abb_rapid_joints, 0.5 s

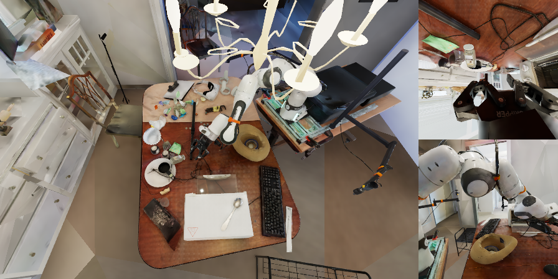R joints -23 66 39 -87 29 199 -64, 846 38 154, 76 17 -62, -21 98 1, 58. Camera 991 578 1195, -24 -49 -84, -90 43 0
MoveAbsJ [-22.6,65.5,39.0,-86.6,29.0,198.6,-64.1], vmax, fine, tool0;
g_MoveTo 58.0;

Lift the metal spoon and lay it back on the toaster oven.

MoveAbsJ [-16.2,56.9,35.6,-94.6,33.9,199.7,-61.0], vmax, fine, tool0;
g_MoveTo 57.3;
